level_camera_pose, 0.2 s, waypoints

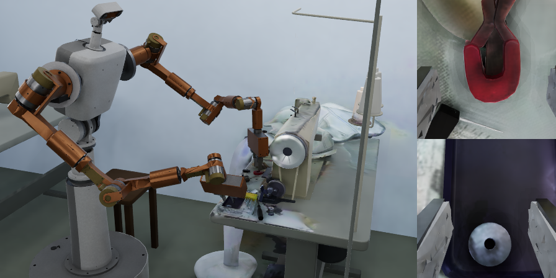R 78 832 1619, 21 81 55, 94 0 -35, 30. L 215 818 1903, 5 100 -4, 21 -5 -98, 42. Camera 858, 0 34 94, 100 0 0
R519708655521581555594500465030 L554704726505600496521495402042

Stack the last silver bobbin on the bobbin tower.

R519709655521581555594499465029
